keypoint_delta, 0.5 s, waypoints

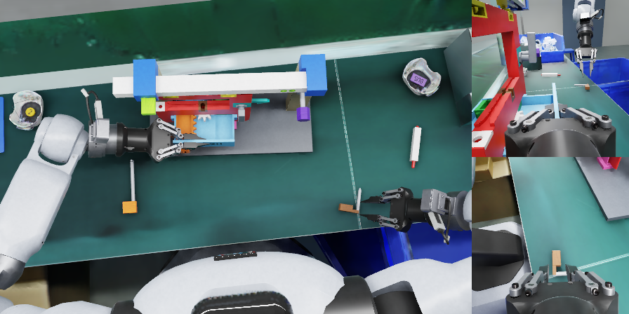R 286 1225 91, -61 79 8, 15 1 99, 27. L -63 1148 226, 96 26 2, 2 0 -100, 6. Camera 1273, 0 99 17, 100 0 0

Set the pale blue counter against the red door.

R500500500500500495501500504 L499500503501500487500500519
